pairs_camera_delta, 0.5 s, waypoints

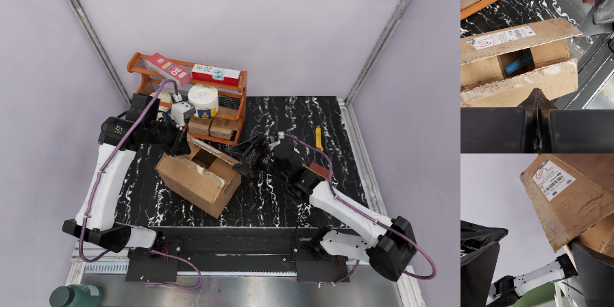R 13 16 802, -75 -36 55, 23 64 74, 89. L -132 -14 762, 64 6 77, 65 49 -58, 0. Camera 975, -2 -51 -86

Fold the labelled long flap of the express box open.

R: position x=+34 y=-64 z=+7 rotation rx=+0.4 ry=-0.1 rz=+0.2 | L: position x=+0 y=+0 z=+0 rotation rx=+0.0 ry=-0.1 rz=+0.1
